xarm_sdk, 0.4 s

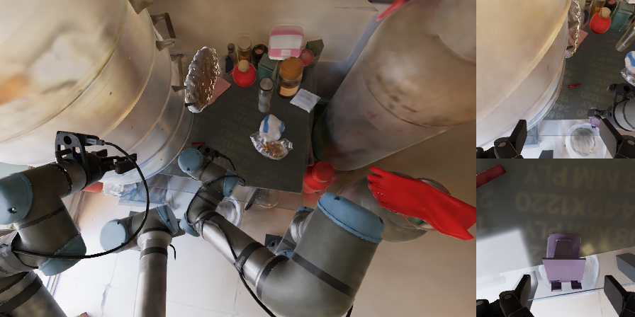R 276 46 600, 0 1 -100, -21 -98 0, 88. L 261 229 954, 50 0 -87, 0 -100 0, 88. Camera 157 -179 1573, 22 11 -97, 16 -98 -8
right.set_servo_cartesian([276.2, 45.7, 599.6, -179.7, 0.1, -12.0])
right.set_gripper_position(850)
left.set_servo_cartesian([261.1, 229.3, 953.8, 179.7, -29.9, 0.0])
left.set_gripper_position(850)

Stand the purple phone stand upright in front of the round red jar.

right.set_servo_cartesian([273.5, 46.7, 591.4, -179.8, 0.2, -10.9])
